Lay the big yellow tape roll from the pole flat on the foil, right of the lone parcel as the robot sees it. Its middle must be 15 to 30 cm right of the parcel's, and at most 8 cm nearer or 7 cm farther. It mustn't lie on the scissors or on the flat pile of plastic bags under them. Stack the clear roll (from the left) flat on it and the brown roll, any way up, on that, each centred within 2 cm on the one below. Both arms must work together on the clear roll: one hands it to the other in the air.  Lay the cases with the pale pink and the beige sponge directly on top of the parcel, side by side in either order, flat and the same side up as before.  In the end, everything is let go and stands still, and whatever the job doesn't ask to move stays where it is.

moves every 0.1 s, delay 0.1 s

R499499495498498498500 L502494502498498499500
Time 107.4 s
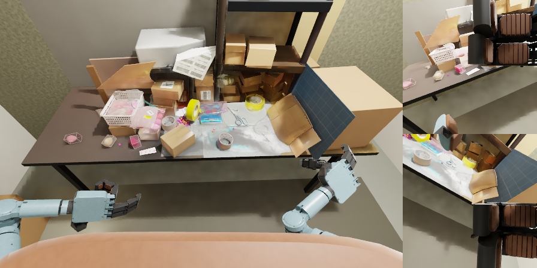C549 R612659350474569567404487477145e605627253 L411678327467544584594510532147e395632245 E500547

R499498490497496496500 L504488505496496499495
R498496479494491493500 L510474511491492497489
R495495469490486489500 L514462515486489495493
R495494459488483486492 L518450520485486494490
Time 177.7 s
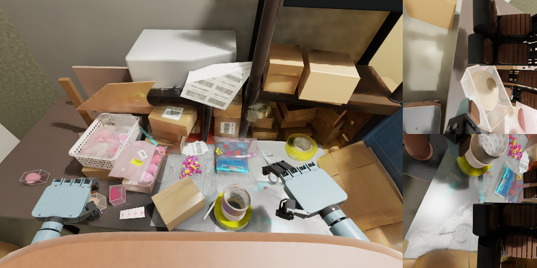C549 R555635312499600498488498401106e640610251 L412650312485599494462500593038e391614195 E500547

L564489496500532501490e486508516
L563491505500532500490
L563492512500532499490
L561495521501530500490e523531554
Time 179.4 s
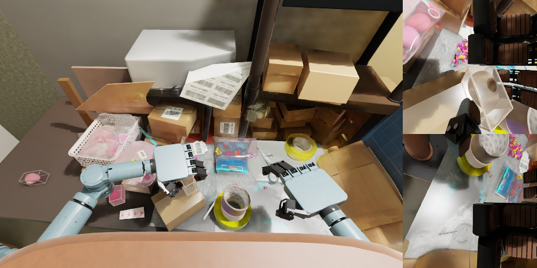C549 R555635312499600498488498401106e640610251 L485647330490599514580500559038e402624262 E500547

L499517500499497497490
L500519500499497497490
L500518500499498498490
L500516499
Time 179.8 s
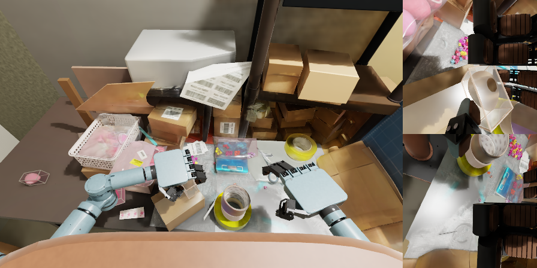C549 R555635312499600498488498401106e640610251 L486654330494599513578496562038e405625257 E500547

L500512500
L500509499
L500504499
hold
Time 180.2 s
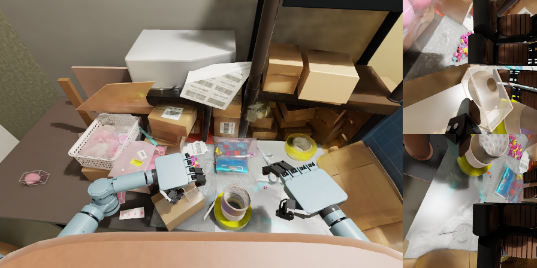C549 R555635312499600498488498401106e640610251 L486658330494599512578497562038e406626257 E500547

hold
hold
L500501500500500500537
L500501500500500500537
L500501500500500500530
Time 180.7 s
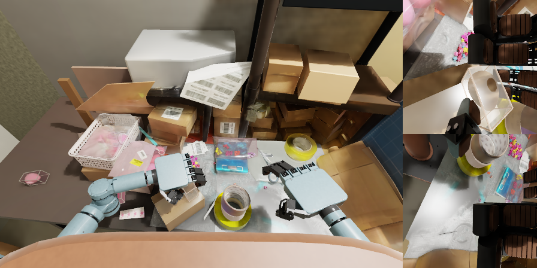C549 R555635312499600498488498401106e640610251 L486658330494599512578497562049e406626257 E500547

hold
hold
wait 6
L500494500
L500487500
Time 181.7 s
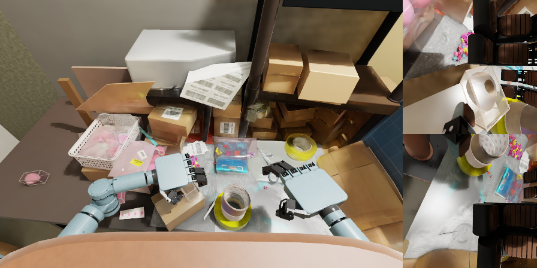C549 R555635312499600498488498401106e640610251 L486658330495599512578497562061e406626257 E500547

L499475501
L497466500
L475472495502495503500
L454482489503491505500
